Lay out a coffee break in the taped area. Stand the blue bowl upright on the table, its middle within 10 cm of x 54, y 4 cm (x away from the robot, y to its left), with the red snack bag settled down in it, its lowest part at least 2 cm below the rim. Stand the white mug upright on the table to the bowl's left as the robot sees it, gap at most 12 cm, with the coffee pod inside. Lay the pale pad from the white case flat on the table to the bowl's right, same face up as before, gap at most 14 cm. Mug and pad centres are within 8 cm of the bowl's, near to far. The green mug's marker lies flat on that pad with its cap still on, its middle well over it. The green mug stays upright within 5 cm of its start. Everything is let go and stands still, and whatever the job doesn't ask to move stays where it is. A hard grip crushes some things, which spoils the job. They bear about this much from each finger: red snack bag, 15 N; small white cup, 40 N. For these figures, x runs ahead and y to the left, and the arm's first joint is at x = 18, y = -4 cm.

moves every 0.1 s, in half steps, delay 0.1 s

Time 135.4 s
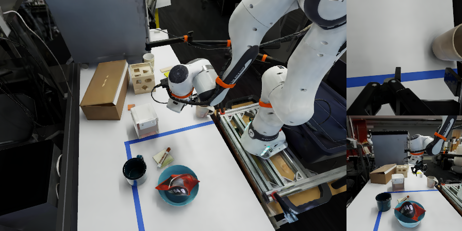C550 R515680422512591540596479520065e590537385

R480528610504518509500
R482528611506518510500
R482530611506518510500
R483532611506516510500
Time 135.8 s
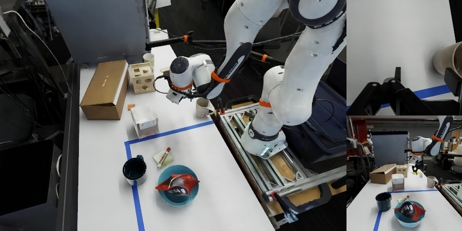C550 R515683435510592538598485510065e586538388

R483532613506516510500
R483532615507516508500
R485532615507514508500
R484534617507514508500
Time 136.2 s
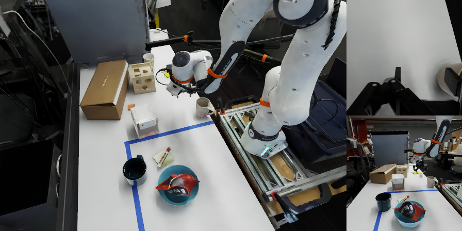C550 R515685449508592538600491502065e580539391

R484536617507512508500
R486536618507512506500
R486536618507510506500
R486536618507510504500
